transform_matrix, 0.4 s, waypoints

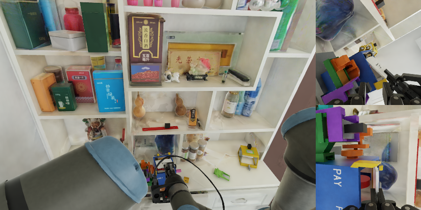R 424 4 192, 93 11 -35, 34 4 94, 4. L 423 159 201, 31 -93 -20, -43 -33 84, 27. Camera -95 108 817, 86 -9 -50, -8 -100 3
right matrix: -0.115 0.345 0.932 0.424 0.993 0.042 0.107 0.004 -0.002 0.938 -0.347 0.192; gripper: 0.004
left matrix: 0.848 -0.434 0.305 0.423 0.167 -0.327 -0.930 0.159 0.503 0.840 -0.204 0.201; gripper: 0.027

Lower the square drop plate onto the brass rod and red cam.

right matrix: -0.116 0.342 0.933 0.424 0.993 0.042 0.108 0.004 -0.002 0.939 -0.344 0.192; gripper: 0.019
left matrix: 0.851 -0.428 0.305 0.423 0.172 -0.321 -0.931 0.160 0.497 0.845 -0.199 0.201; gripper: 0.028
